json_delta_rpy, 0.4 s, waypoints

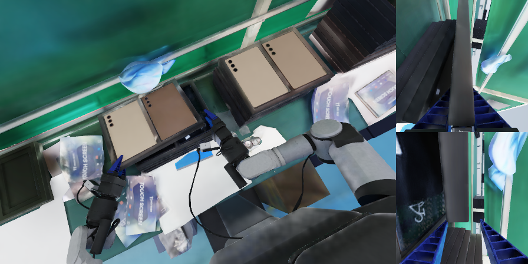R 459 -48 165, 94 21 -28, 28 1 96, 56. L 437 337 160, 83 -51 -24, 29 1 96, 25. Camera 267 81 866, 19 -9 -98, -42 -91 0

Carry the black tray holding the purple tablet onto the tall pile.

{"right": {"position": {"x": 6.5, "y": 70.9, "z": -7.3}, "rotation": {"roll": 0.0, "pitch": -0.8, "yaw": 0.6}}, "left": {"position": {"x": 0.9, "y": -0.1, "z": 3.7}, "rotation": {"roll": 0.0, "pitch": -0.6, "yaw": -0.3}, "grip": 0.00}}
